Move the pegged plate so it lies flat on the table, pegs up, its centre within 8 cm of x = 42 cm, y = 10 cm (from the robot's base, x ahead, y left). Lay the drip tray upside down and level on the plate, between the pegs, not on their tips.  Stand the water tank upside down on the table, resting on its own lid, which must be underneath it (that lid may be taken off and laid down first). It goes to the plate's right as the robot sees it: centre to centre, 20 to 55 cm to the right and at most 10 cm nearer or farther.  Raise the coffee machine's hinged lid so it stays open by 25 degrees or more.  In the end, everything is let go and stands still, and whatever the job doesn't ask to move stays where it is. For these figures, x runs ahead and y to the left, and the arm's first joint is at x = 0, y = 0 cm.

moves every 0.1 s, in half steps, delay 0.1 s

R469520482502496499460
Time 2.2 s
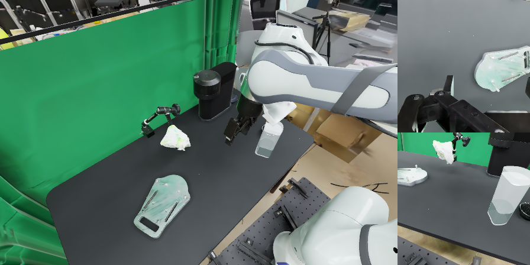C550 R530627348482597484431476432083e605545257

R439542466505494497460
R399566445506490494460
R373584431507490493465
R361592424507490493474
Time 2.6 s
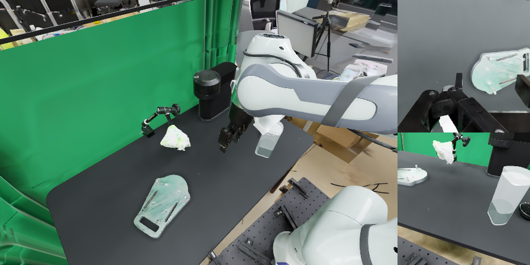C550 R522633344484598486433479429059e603544258

R358594424507490493483
R359594425507490493492
R359594428507490493500
R359594428506490494500
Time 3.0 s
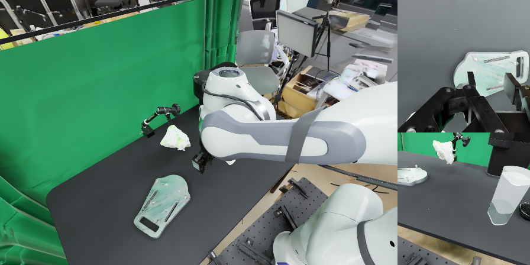C550 R502646332489599490438485423037e595542265

R356594428504490492500
R352592428504490492500
R347592431504490492500
R346594434506490491500
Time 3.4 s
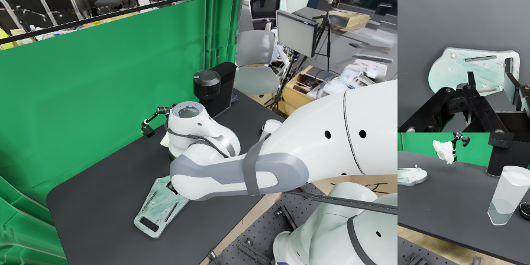C550 R483660320493600493442491419037e581540274

R344596435506488491500
R345600437506488491500
R345606437506490491500
R365618448506492494500
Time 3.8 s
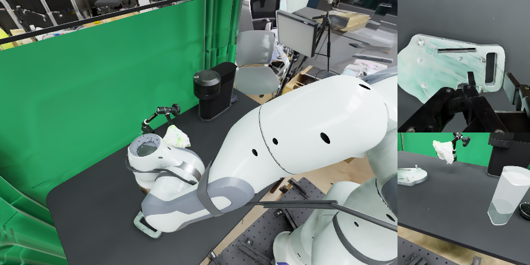C550 R461675308498600498449497414037e559545285

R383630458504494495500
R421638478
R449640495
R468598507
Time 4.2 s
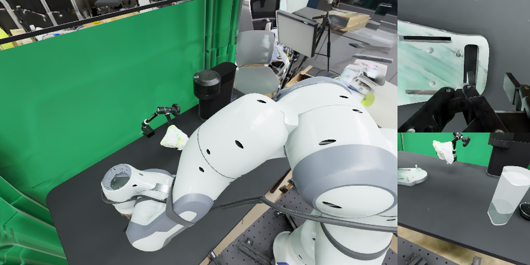C550 R449694301500600498451499413037e542554293

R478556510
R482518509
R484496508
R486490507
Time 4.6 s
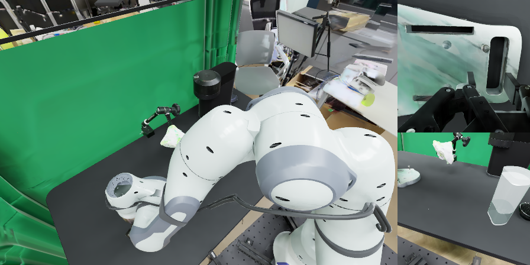C550 R448702302501600497451498413037e536559296

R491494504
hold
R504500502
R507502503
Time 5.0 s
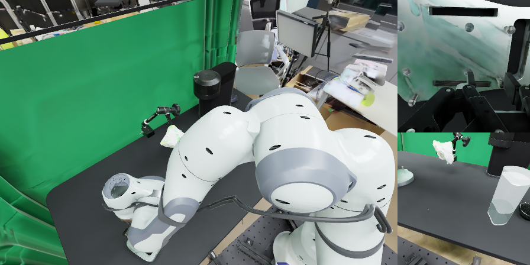C550 R446701302500600499451499413037e535559296

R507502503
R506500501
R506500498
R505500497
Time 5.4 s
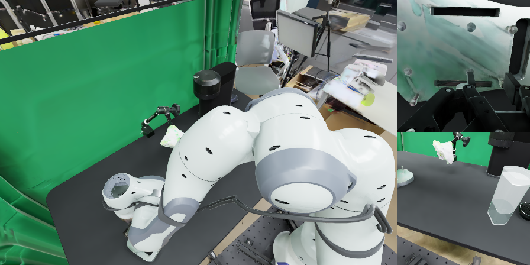C550 R446701303500600500451500413037e535559296

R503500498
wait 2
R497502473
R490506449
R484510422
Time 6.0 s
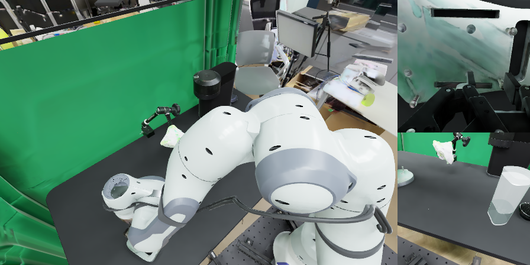C550 R446701301500600500451500413037e535559295

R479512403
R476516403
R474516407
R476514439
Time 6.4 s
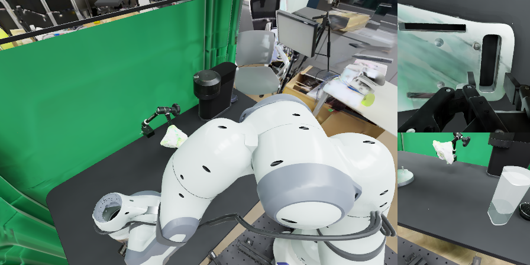C550 R445702288501600500451500413037e533560291

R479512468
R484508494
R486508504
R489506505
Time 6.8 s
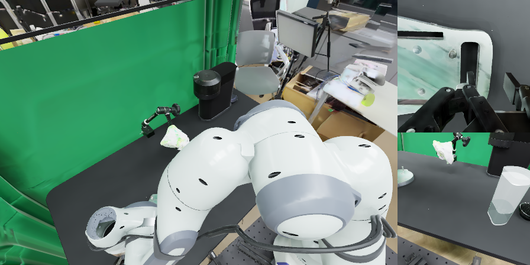C550 R443703281501600500451500413037e531561289

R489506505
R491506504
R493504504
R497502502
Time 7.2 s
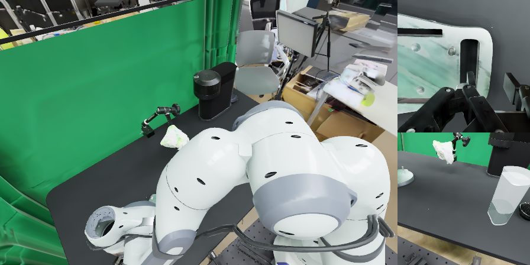C550 R442703282501600500451500413037e531561289

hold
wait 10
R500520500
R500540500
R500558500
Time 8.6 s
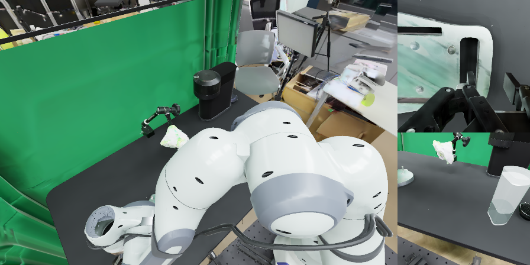C550 R442704282501600499451500413037e530562290

R497570499
R494574502
R492572503
R488552503
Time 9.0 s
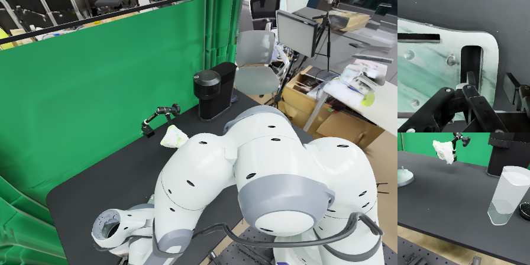C550 R443712282501600499451499413037e527565291

R487532502
R486516500
R487508502
R489506502504500502463
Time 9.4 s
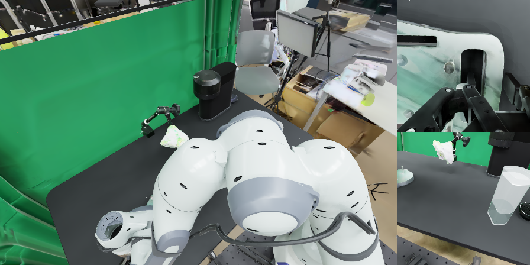C550 R443717282501600498451499413037e524569291

R491508501503500501463
R493508500503500501465
R496508501503500501474
R498508504502500499478
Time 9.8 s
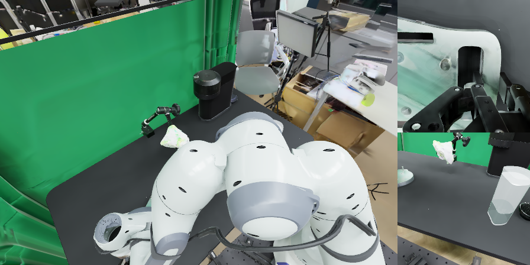C550 R442716281501600499451500413022e524569290

R498508504500500500478
R498508504500500500478
R498508504
R498508504
R498508504
R498508504
R503488508493500504490
R505470511486500507490
R529464533484502508490
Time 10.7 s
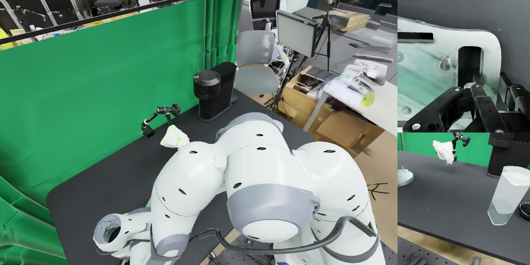C550 R442716281500600499451500413022e524568290

R553460554484504508490
R580460577489504505490
R599460588492504503490
R612460589497504502490
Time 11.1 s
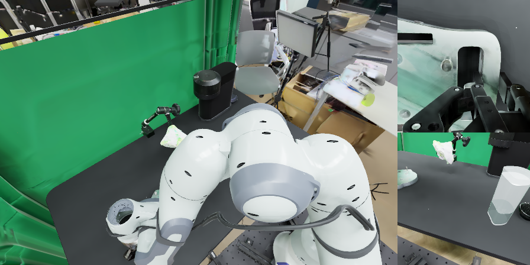C550 R446716288497600494449493414022e527567296

R614460585497504502490
R616460581497504502490
R614458581497506502490
R614460581498506501490
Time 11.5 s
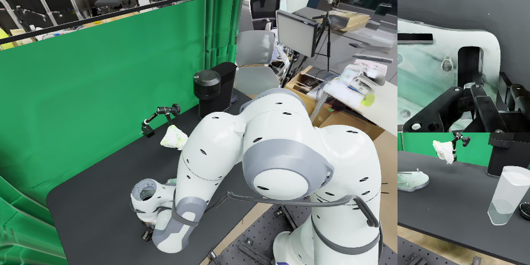C550 R459716302497600493447492415022e534562302

R612460582499506503490
R601462572
R590466563501504502490
R569476546504502499490
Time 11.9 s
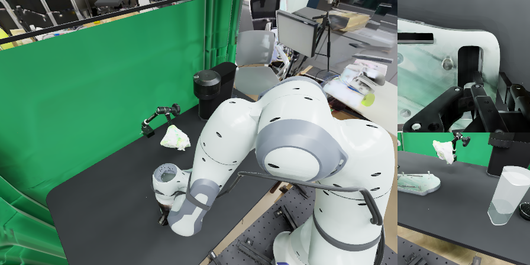C550 R472715314497600492445492417022e540559306

R552486531508502497490
R537498519511500495490
R531510511514500493490
R529510507512500492490
